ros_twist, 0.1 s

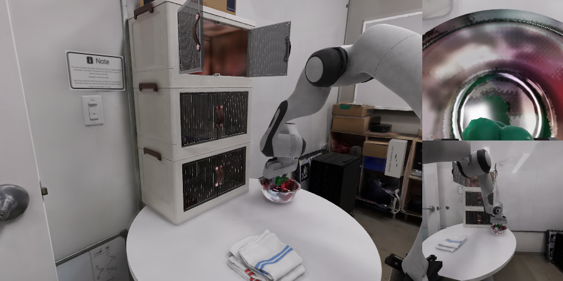R 579 -336 94, 11 -2 -99, -17 -99 0, 45. Camera 42 605 532, 71 -66 -23, -68 -73 -1

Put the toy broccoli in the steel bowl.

twist: {linear: {x: -0.004, y: -0.011, z: -0.080}, angular: {x: 0.00, y: 0.00, z: 0.00}}
gripper: {position: 0.039}
